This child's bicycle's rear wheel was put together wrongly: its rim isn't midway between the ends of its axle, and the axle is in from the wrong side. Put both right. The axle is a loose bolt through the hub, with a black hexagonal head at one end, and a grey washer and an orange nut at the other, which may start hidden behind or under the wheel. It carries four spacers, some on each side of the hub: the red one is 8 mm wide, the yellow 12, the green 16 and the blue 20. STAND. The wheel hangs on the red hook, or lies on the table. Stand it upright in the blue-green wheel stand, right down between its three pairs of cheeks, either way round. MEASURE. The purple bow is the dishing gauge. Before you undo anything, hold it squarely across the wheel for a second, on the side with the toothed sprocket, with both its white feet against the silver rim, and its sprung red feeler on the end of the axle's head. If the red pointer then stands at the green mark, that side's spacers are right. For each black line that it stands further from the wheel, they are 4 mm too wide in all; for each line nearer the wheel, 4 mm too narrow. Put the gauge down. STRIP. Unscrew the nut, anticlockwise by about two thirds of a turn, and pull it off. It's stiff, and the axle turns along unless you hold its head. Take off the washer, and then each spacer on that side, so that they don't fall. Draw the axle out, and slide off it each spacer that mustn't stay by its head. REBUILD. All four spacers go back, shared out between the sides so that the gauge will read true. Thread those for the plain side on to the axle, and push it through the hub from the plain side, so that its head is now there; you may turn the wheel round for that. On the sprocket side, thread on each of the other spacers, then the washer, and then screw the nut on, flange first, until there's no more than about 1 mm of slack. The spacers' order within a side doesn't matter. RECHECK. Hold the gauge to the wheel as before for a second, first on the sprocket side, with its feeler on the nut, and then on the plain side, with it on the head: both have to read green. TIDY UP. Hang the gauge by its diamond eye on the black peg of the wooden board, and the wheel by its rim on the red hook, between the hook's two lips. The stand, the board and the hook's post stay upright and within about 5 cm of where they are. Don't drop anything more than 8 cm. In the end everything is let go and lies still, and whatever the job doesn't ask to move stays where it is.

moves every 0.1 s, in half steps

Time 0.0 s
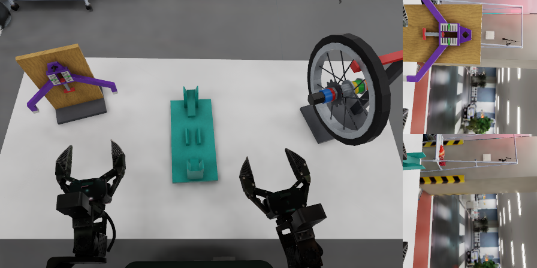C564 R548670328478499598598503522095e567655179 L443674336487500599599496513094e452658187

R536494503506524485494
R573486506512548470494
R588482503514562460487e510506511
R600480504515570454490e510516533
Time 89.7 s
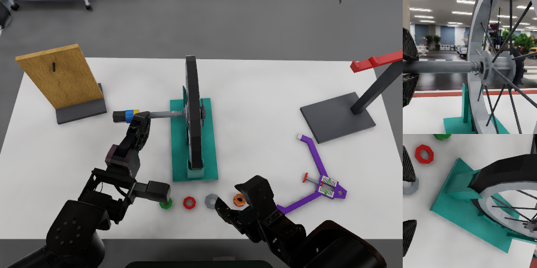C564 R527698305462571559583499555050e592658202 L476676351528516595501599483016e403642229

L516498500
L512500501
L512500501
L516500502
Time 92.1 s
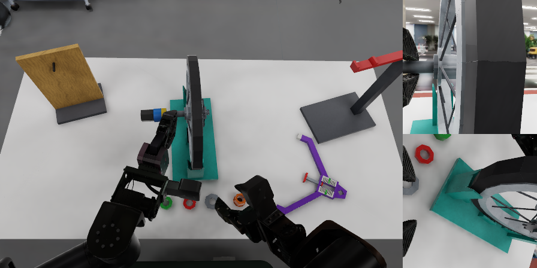C564 R527698305462571559583499555050e592658202 L493676352528516595501599483016e416651234

L500500500
L500500500
hold
hold
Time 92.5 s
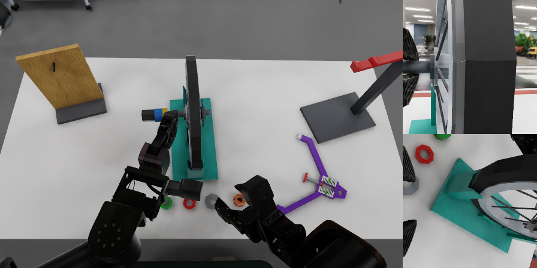C564 R527698305462571559583499555050e592658202 L494676352528516595501599483016e416651234

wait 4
L500498500500500500528
L500498498500500500528
L500500498500500500525
L499504498500500500511
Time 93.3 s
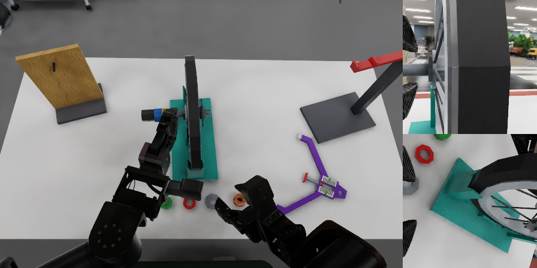C564 R527698305462571559583499555050e592658202 L494676352528516595501599483040e416651234

L489498470496500499500
L479492443494502499500
L461468457462512489506
L446448485430522477506
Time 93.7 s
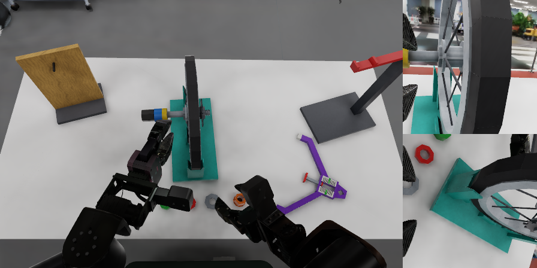C564 R527698305462571559583499555050e592658202 L489677343535536586506591460046e407644232

L434412517429524470505
L432426525427524472500
L424464531423524471500
L417488543427520472500
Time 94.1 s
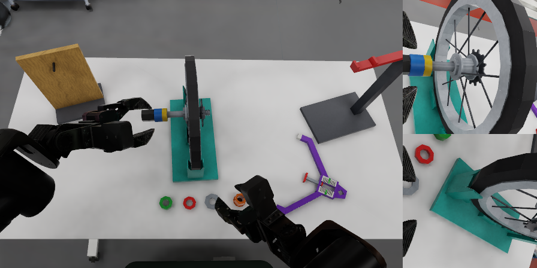C564 R527698305462571559583499555050e592658202 L479670344561565545509551414049e396629240

L436512534441514479500
L456510528460508486500
L482508514479504493500
L491502510
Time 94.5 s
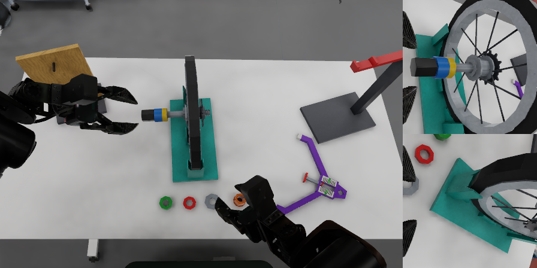C564 R527698305462571559583499555050e592658202 L471671348568569524507527404049e400628249

hold
hold
hold
L508508502
L516518504500502498500
